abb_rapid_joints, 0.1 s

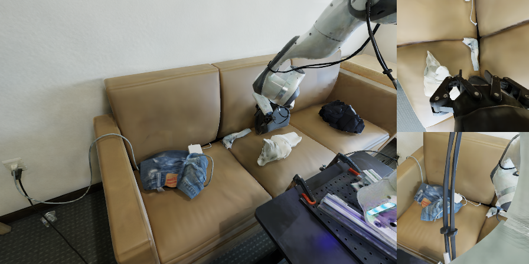R joints -11 53 5 -112 49 180 39, 598 -111 209, 27 5 -96, 95 -15 26, 69. Camera 43 607 835, 64 -38 -67, -46 -89 6
MoveAbsJ [-10.7,53.0,5.3,-111.9,49.4,179.9,39.1], vmax, fine, tool0;
g_MoveTo 68.9;

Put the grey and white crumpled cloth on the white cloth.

MoveAbsJ [-3.1,63.2,-0.4,-99.6,48.4,179.0,45.2], vmax, fine, tool0;
g_MoveTo 68.5;
